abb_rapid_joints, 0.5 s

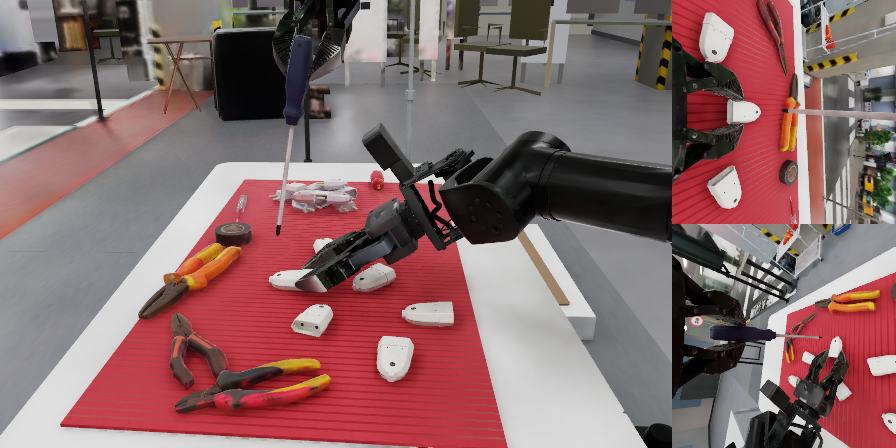R joints -86 -39 81 -87 129 -29 -42, 574 9 297, 18 75 -63, -98 12 -15, 25. L joints -24 14 -48 -83 45 21 45, 572 24 18, 84 -5 -54, -6 -100 0, 37. Camera 483 787 395, 6 -93 -36, -100 -6 0
T_ROB_R: MoveAbsJ [-86.1,-38.8,81.4,-86.8,129.3,-28.9,-42.0], vmax, fine, tool0;
T_ROB_R: g_MoveTo 25.5;
T_ROB_L: MoveAbsJ [-24.1,13.9,-48.4,-83.4,45.3,21.4,44.6], vmax, fine, tool0;
T_ROB_L: g_MoveTo 37.4;

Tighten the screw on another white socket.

T_ROB_R: MoveAbsJ [-86.9,-35.0,83.7,-77.9,134.9,-19.9,-52.8], vmax, fine, tool0;
T_ROB_R: g_MoveTo 0.0;
T_ROB_L: MoveAbsJ [-30.3,26.2,-54.4,-85.5,48.6,22.2,24.8], vmax, fine, tool0;
T_ROB_L: g_MoveTo 26.6;
